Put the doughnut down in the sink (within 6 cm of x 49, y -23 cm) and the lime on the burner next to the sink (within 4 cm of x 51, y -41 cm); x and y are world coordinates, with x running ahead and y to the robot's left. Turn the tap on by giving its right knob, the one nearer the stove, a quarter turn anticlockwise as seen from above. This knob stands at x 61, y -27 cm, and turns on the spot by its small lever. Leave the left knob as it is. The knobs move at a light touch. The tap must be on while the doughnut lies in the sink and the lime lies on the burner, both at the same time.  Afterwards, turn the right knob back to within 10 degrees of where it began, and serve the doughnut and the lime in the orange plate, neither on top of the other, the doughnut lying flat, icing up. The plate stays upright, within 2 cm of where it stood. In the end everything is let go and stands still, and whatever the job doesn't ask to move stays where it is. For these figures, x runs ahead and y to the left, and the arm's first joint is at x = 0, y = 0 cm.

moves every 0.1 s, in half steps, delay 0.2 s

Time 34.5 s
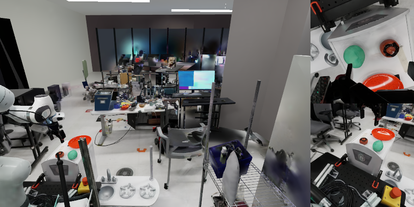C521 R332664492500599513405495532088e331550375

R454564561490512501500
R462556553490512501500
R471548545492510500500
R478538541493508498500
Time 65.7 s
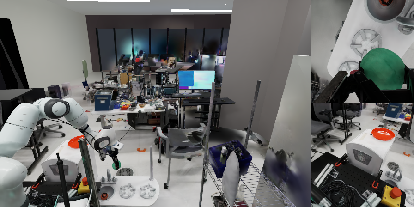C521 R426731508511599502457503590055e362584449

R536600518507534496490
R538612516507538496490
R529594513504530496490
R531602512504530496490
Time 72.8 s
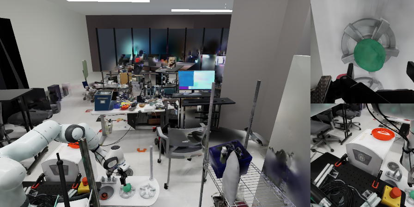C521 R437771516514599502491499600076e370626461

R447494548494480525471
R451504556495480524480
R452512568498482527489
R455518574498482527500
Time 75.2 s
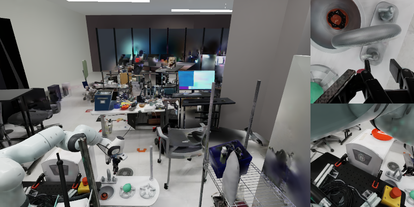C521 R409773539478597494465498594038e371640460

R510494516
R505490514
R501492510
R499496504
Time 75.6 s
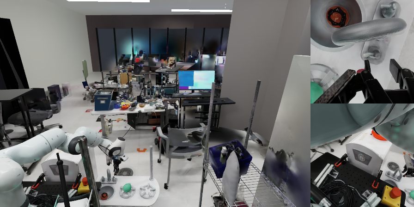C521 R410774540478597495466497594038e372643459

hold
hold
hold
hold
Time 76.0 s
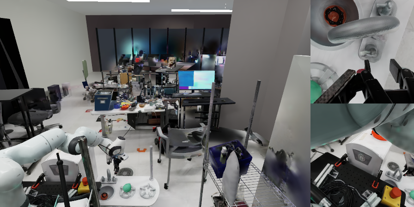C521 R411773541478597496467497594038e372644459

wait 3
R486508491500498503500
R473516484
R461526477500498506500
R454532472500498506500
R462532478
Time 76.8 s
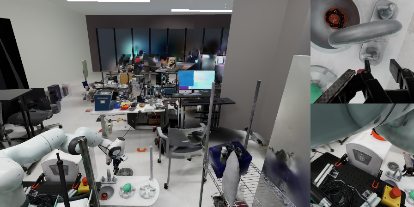C521 R409775539477597495467497594038e372644459

R473528484501498504500
R485526493
R493528498
R497532503
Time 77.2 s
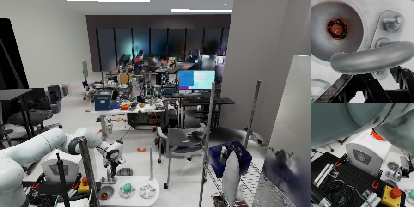C521 R403780536474596493467498594038e371644459

R499536504
R501538507
R504538507506498500500
R512528513507496496500
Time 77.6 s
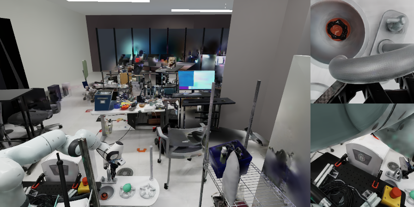C521 R403783535474596493467498594038e371647459

R521518519510494493500
R531508523513490490500
R536504526516488488500
R538502528519484488500
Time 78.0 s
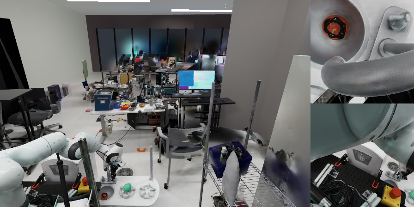C521 R404787536476597494466497594038e370652458

R536502526519482488500
R529504519514486492500
R525504517513486493500
R522504520513484493500
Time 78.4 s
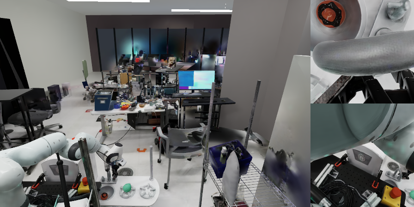C521 R407787540481598500460493591038e370652458

R522502523516484493500
R516502526514484495500
R511502526514486497500
R505504526513488499500
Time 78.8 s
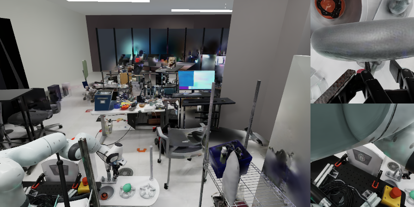C521 R409787541483599502456491589038e370653457

R507504521511490497500
R505504520510494499500
R504504516508494500500
R503504514508496500500
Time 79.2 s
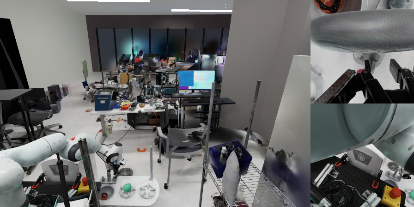C521 R409787543484599503452489587038e370653457

R504504513508496500500
R503504511508496500500
R503504509506496500500
R503502506
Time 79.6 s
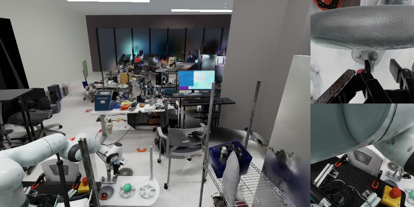C521 R409787544484599504451488586038e370654457

R503502506
R501500504
R501498504
R500498503
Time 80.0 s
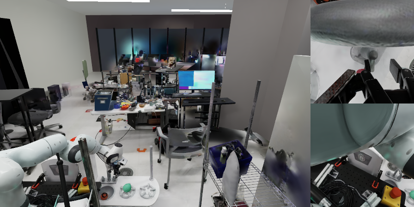C521 R410787544484598506450486585038e370655457

R500498503
hold
R503498494497502500500
R506498486496504499500
R512500478493506498500
R516500471490508498500
R519500462487510498500
R522502457486512497500
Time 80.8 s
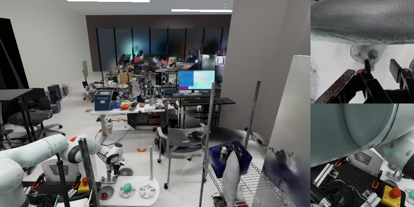C521 R410787544484598506450486585038e371655456

R522502451484512498500
R519502445482510498500
R517502442480510500500
R514500442480512500500
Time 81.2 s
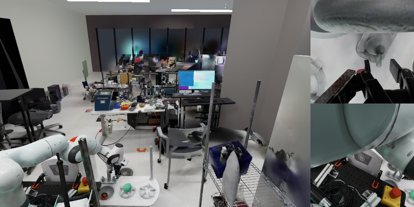C521 R413788542485599505452488587038e371655456

R512498444477512502500
R510496444476512504500
R509494452479510504500
R508492459482510504500
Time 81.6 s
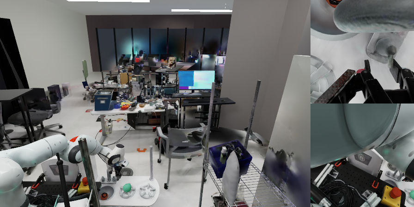C521 R414789537484599500456493589038e372655456

R508494462483508502500
R506496463484508501500
R504498463486508503500
R502500465487508501500
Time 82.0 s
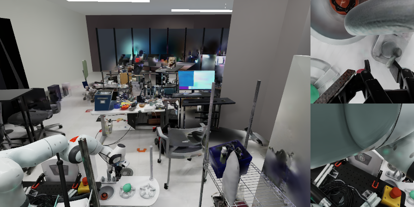C521 R414788536482598497458495590038e372655455

R501498466487506501500
R501498466489506500500
R498498466489506500500
R499498467489506500500
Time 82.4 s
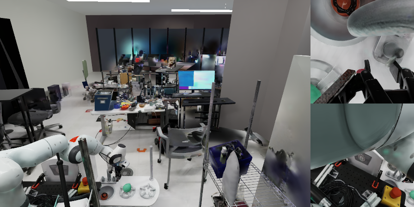C521 R414788535481598496459495591038e373655455

R499498467489506500500
R499498467489506500500
R499498467489506500500
R498496469489504500500
R498496472490502501500
R496496479493500501500
R495498486
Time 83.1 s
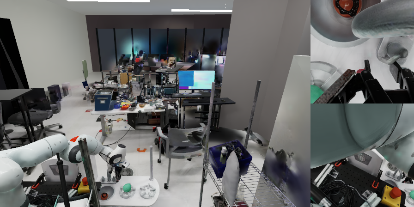C521 R415788533481598495461497592038e373654455

R493500493
R494500497
hold
hold
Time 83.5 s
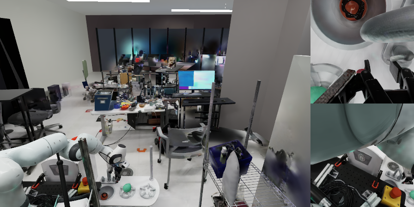C521 R414788530481598492461500592038e373652456

R501502504
R501502504
R501502504
R501502504
R501502504
R501502504
R501502504
R501502504
R501502504
R501502504
R501502504
R501502504
R501502504
R501504501
R501504501
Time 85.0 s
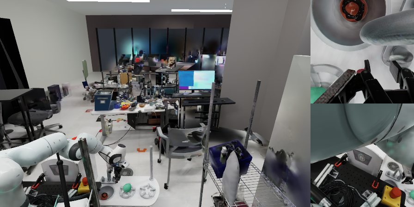C521 R414787530481598492461500592038e373652456

R500504500
R500504500
hold
hold
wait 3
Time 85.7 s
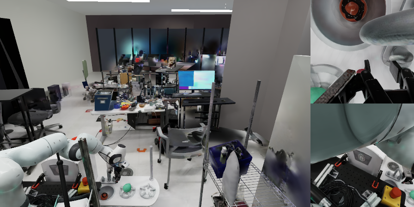C521 R414788530481598492461500592038e373652456

hold
R508488506
R518476510
R528450506500502497540
R534426498499506496540
R541420480500514486540
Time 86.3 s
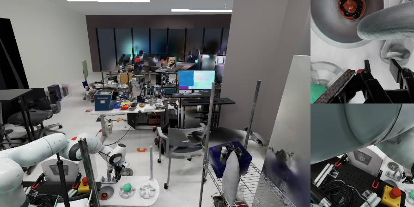C521 R415786532481598493461499592039e373651456

R543418464500524477539
R539428443501530472531
R531434426499534470522
R532444409499536470514
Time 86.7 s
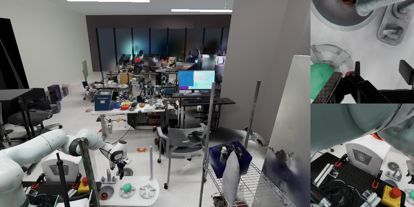C521 R425777534491600499468498595075e374642458

R533450402501534472505
R522458413499528479500
R516468418499522484500
R511474425497518489500
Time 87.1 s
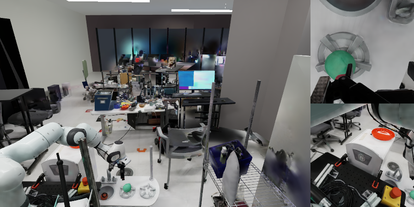C521 R432774527505600502480499598088e372631460

R510480432499516490500
R508482439497514491500
R505482448499512493500
R499482459497510494500
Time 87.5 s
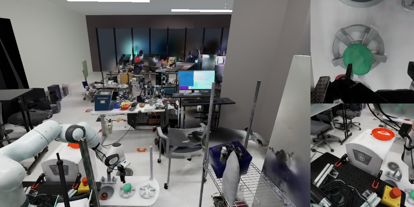C521 R437773518512599502488499599088e371627460

R498482463499510496500
R495482466499510496500
R496484465499510496500
R496484465499508496500
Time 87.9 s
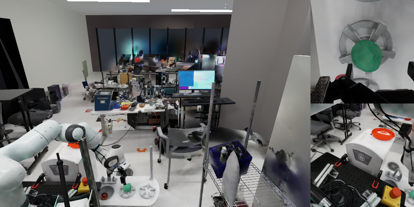C521 R439774515515599503490499600088e371627460

R495484466497508497500
R494484470497506497500
R491482476499506499500
R489482480497506500500
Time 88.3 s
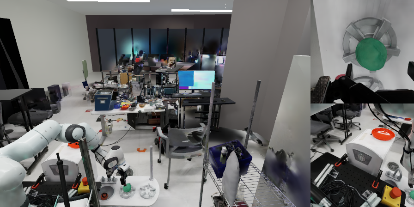C521 R440774513517599503492499600088e371627460

R489482480497506500500
R488482481
R488482481
R488484481
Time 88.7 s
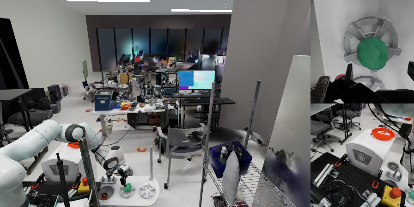C521 R440774513517599503492499600088e371626460

R488490481
R492496483
R496500487
R500502494
